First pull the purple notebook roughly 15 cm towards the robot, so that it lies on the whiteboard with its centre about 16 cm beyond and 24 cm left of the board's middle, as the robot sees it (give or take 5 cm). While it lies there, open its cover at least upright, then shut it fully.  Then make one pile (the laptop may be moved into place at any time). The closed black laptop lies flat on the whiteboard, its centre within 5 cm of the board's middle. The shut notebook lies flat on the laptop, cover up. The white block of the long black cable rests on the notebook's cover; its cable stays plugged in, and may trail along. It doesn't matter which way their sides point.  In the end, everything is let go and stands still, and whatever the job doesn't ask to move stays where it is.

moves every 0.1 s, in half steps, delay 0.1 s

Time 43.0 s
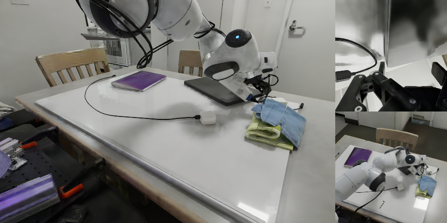C528 R596581437553567553451473583083e471500353

R499498527502498493500
R490500532500496494500
R484502533501496496500
R477502537501496496500
R472502541499494498500
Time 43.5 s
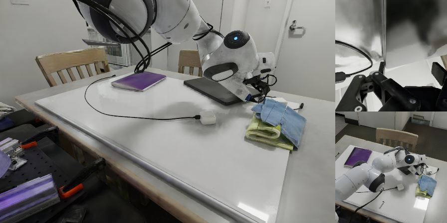C528 R596581439553566553450473582083e470503354

R467502544499492498500
R462504544498492501500
R455504548495490505500
R447504550494488508500
R442504551491486511500
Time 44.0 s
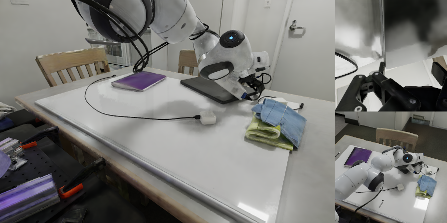C528 R592581444551566555448474581083e469502356

R440504552491488513500
R441504549489488513500
R440502548491488511500
R442502545491488511500
R442500545491488511500
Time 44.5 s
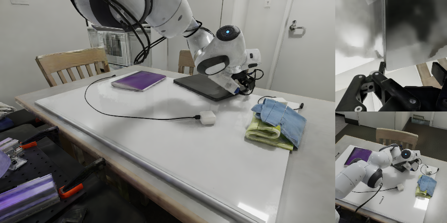C528 R583581452543571555443474578083e467499358

R442500545491490511500
R442498545492490508500
R442498545493490506500
R440498546493490506500
R443498543493490506500
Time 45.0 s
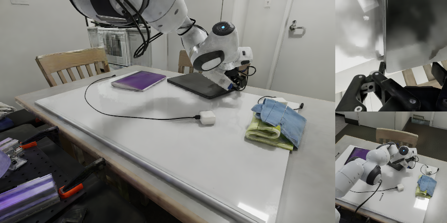C528 R575582459536575555440474575083e465496361

R447496542495490505500
R459496530495494505500
R470496521497496503500
R480474510
R485450506
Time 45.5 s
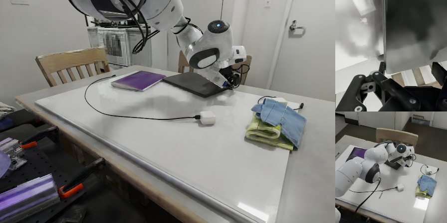C528 R570582463533577555438474574083e464494363

R468438526494496493500
R450434545490494486500
R440442554488494480500
R432458560487496475500
R431474558486496471500
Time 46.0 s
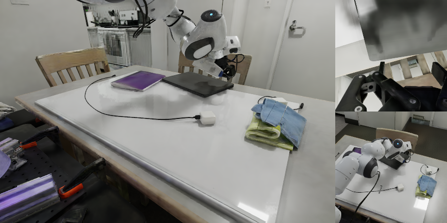C528 R564573470535577554434479572083e460487366

R434482555485496469500
R456486537487498477500
R457486541489498476500
R458484545491498475500
R451486557491496474500
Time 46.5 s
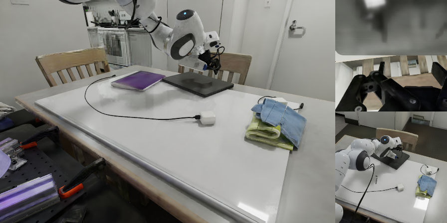C528 R552572480544575549430495571083e450484375

R457490553494496477500
R451494561494496477500
R448496566495494474500
R445496573494494471500
R451496570495492474500
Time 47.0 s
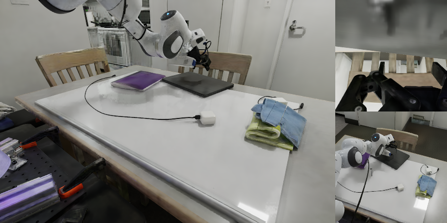C528 R543570488551574544429507570083e440486381

R451498572497492476500
R456498568497492480500
R462498564497492480500
R465498560498492484500
R465500555498490486500
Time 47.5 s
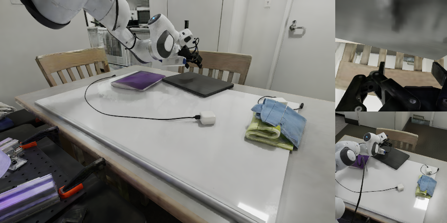C528 R536570496559569542430518569083e433492385

R468502550499492488500
R469500546499492490500
R469500544499492490500
R469500544500492492500
R467502544498492492500
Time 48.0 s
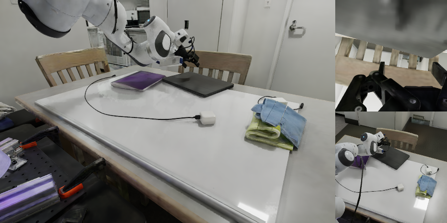C528 R533570500562567542430523568083e431496385

R468502542498492492500
R471502539500492494500
R472502535500492494500
R475502530501492496500
R477502529501494496500
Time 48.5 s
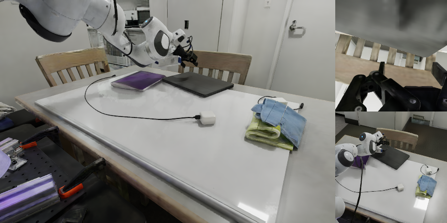C528 R532570502563566541430525567083e431499385

R477502529501494496500
R475502530501494498500
R476502525501494498500
R482502517
R492498510
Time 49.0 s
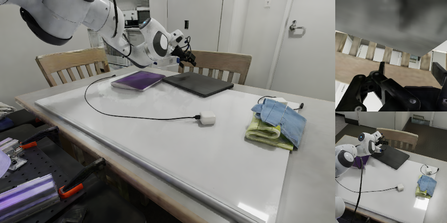C528 R529570505563565543429526565083e430500385

R501496504
R506496498
R505498496
R505498496
R503498497
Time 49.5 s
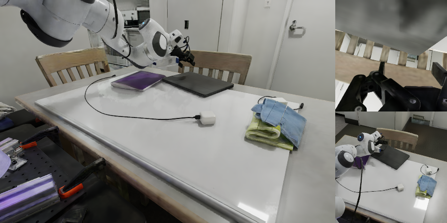C528 R529570506563564543429526565083e430501384

hold
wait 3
R488508510
R478516517
R478534517
R485552512
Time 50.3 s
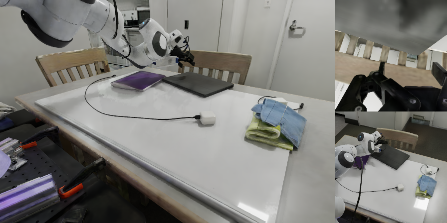C528 R528571507563565543429525565083e431503384

R493558506
R501558504
R503542503
R499524504e541546468
R501514498e505504496
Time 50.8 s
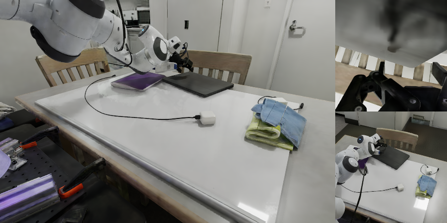C528 R527579507563565542429525566083e436511380

R502508491
R504504484
R510502475
R509502466496500501500
R503502464492500502500
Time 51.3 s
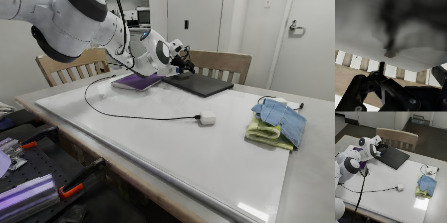C528 R529581505563564545429524566083e437511380

R505502459485502506500
R508502452482504509500
R511504443477504515500
R515506434472506518500
R516506429470508521500
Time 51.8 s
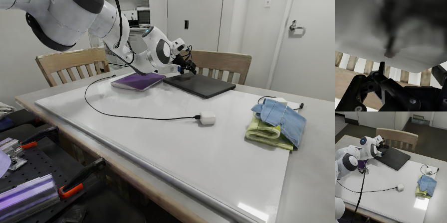C528 R531581501560569541428524566083e435504382

R517508427470508521500
R517510425472506518500
R516510423474504518500
R514512422474504518500e512434499
R513512420476504517500
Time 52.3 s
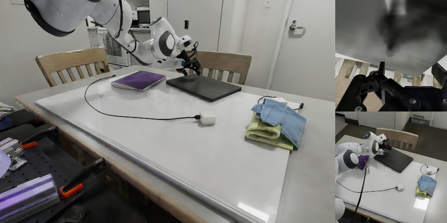C528 R534580492554579528429524566083e436496383

R510512423478504517500
R508512425480502516500
R501510444482500511500
R495508458486498508500
R488488470489498505500
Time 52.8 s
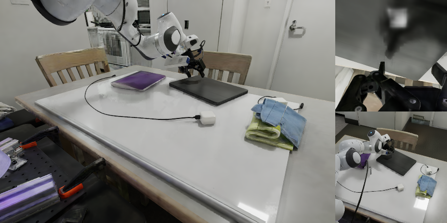C528 R538581484549585520429525566083e439491382

R485468477491498505500
R508452475502500501500
R529442471512502499500
R554456464526502495495
R567478459534502495495
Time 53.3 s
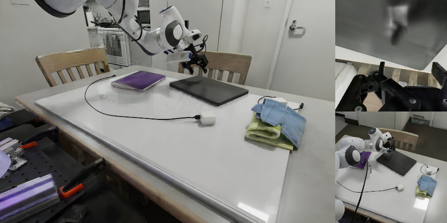C528 R542573482550583523431523568082e440486381

R546500464529500498500
R549514466525500499500
R549514474524500497500
R554512479526500497500
R545514483522500496500
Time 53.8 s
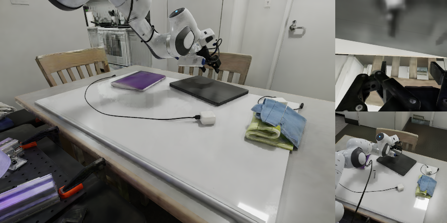C528 R556571476554576536433513573077e447485377

R544518488520500497500
R539518498519500495500
R534516503519498495500
R530516504517498493500
R526516503515498494500
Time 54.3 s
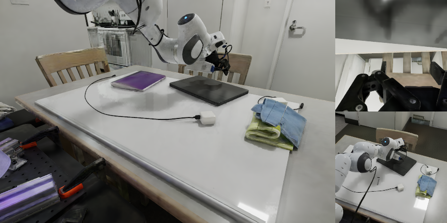C528 R565572472555571543435505575077e454489372

R520516505513498494500
R514514506511498495500
R512514507509498495500
R512514507509498495500
R512514505509498495500
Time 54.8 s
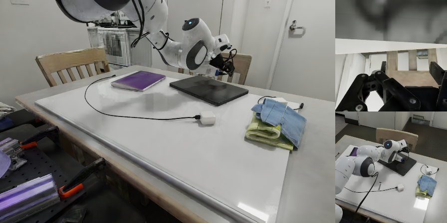C528 R570573471557568547435502576077e457495370

R508514506509498495500
R504514505507496496500
R498514507505496496500
R494514508
R492512508
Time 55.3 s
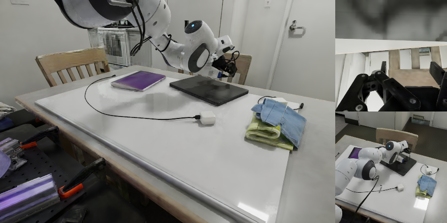C528 R572573471557566549435500576077e458499368

R490512509
R491512507
R495510504
R496504501
R499500502
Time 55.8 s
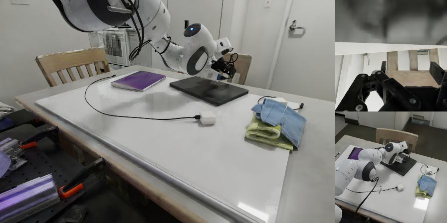C528 R572575472558564550434500575077e458501368

hold
hold
hold
hold
hold
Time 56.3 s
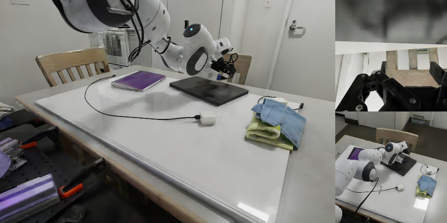C528 R572574472558564551434499575077e458501368

hold
hold
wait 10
R494498510500508500500
R486498518500516500500
R485516523500514500500
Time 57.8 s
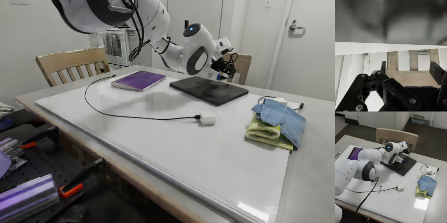C528 R572575472558565549436500577077e457502368

R484534525502508499500
R492548515
R501552502506502498500
R505538496506502498500
R506520498506500498500e510556470
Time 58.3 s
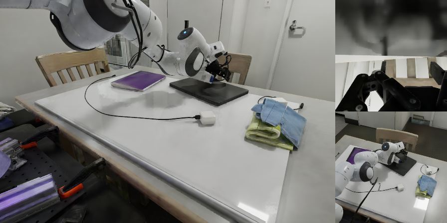C528 R568581475560566545439501579077e454509369

R503514497506500498500
R501516496
R498520492501500504500
R496526493498500507500
R489530489488500518500e506488498
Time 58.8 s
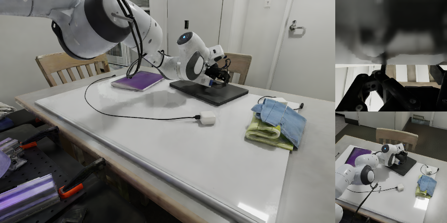C528 R568583475560565546440500580077e455513367

R481532484480500526500
R473532478474500534500
R464530475471498537500
R457528472471498537500
R454526469473498537500
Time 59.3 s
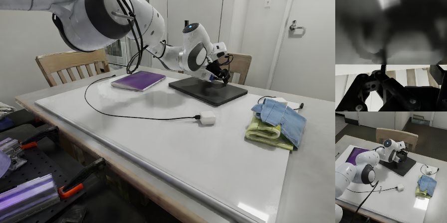C528 R566584473550578538440500580077e456510367

R449524466472498535500
R446522463472498535500
R444520462474496534500
R444518462476496532500
R443514460475496530500
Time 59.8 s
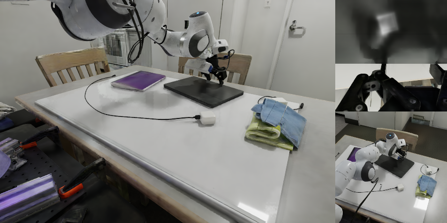C528 R559584470534590527439500579077e457504369

R441512458475496530500
R435512454477494529500
R431510453476494527500
R419508448481492522500
R407506443484490517500
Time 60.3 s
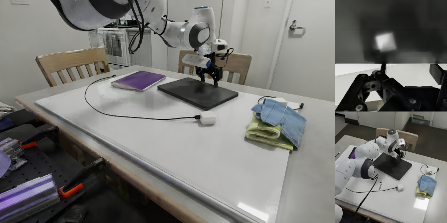C528 R550585465520597517437499577077e456497370

R393504436487486512500
R379504430490484509500
R384512424490486509500
R371528407487484512500
R373530402490482509500
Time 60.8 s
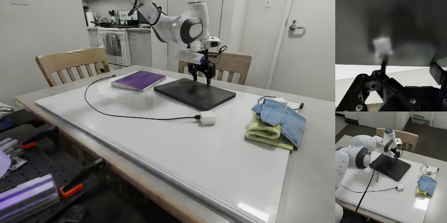C528 R540582462517597516432500573078e452477372

R371528407490480509500
R365528409491478507500
R362528412491476507500
R372528419493476506500
R384528426493476506500
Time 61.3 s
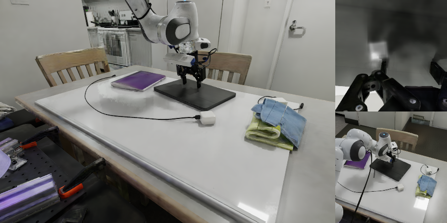C528 R525582452514598516425500566078e447459370

R394528432493478504500
R413528441493484504500
R500500500500500500500
R500500500
R505500505
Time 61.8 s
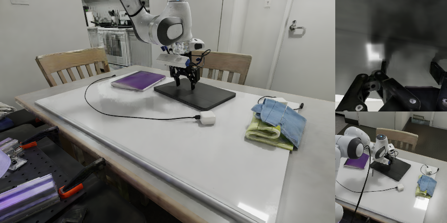C528 R519582448513598516422500563078e445453368

R502500506
R498502509
R498502509
R498502509
R498502509
R498502509
R498502509
R498502509
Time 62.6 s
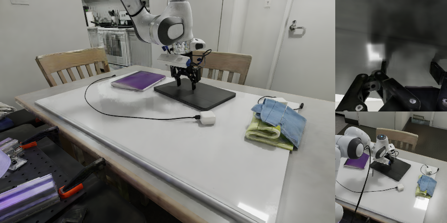C528 R520582447513598516422500563078e445453368

R498500507
hold
hold
hold
hold
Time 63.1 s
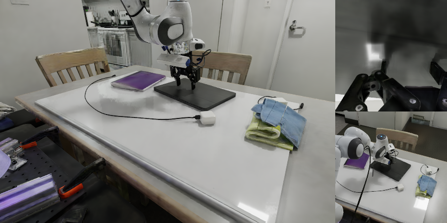C528 R520582449513598516422500563078e445454369

hold
R512486507
R526472518
R550472532501504498500
R572478542505510495500
R573492540504512493500
R582504542504512491500
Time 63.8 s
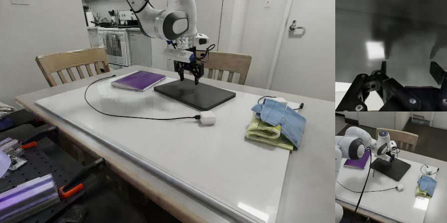C528 R525577453513598518424498566078e447456369

R586512547504514491500
R581510546504512491500
R587510551503512489500
R590508554503514489500
R574506544504510491500
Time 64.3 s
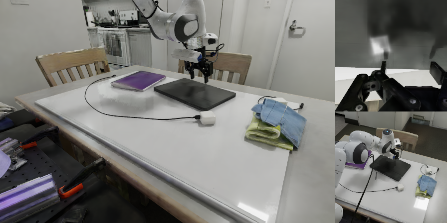C528 R538578460518596520431498572078e451468371

R558518536502506491500
R542530526502504491500
R530538519500502492500
R520542513498500494500
R515528508498500494500
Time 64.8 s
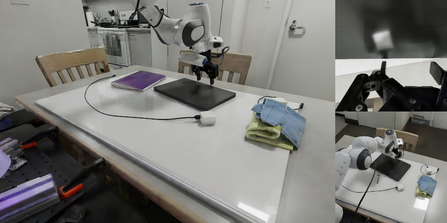C528 R545582465521596521434498575078e454481372

R514512506498500494500
R503502497498498494500
R492502488
R485502483494498500500
R480504479490498503500
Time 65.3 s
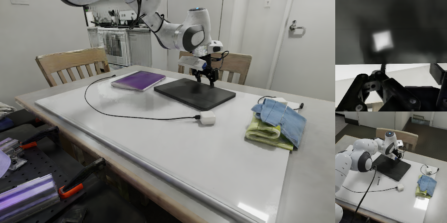C528 R546586466521595521435498576078e454485372

R467504472481496514500
R457504466475496521500
R451504464473494524500
R451502466475494521500
R447504465480492516500
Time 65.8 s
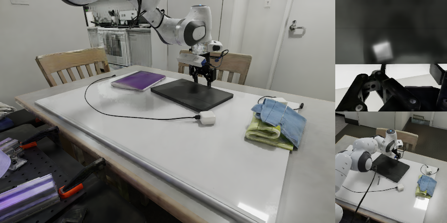C528 R540585462511599512434498575078e454485372

R440504465483490513500
R431504459488488508500
R416500453489484507500
R402498444491482507500
R394498438491480505500
